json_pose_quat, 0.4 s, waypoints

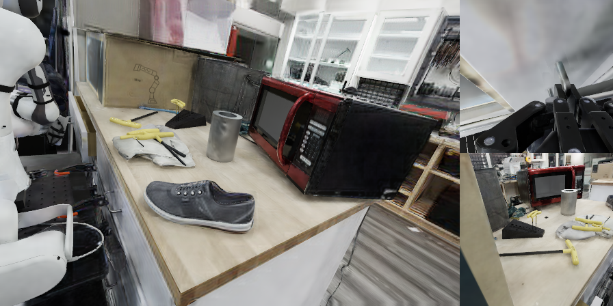R 186 677 -119, 62 76 -18, -28 1 -96, 10. Camera 127 -662 311, 61 70 -37, 78 -59 19
{"arm": {"position": [0.186, 0.677, -0.119], "rotation": [0.624, -0.690, 0.338, -0.145], "gripper": 0.010}}

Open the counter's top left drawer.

{"arm": {"position": [0.104, 0.679, -0.117], "rotation": [0.623, -0.692, 0.337, -0.141], "gripper": 0.000}}
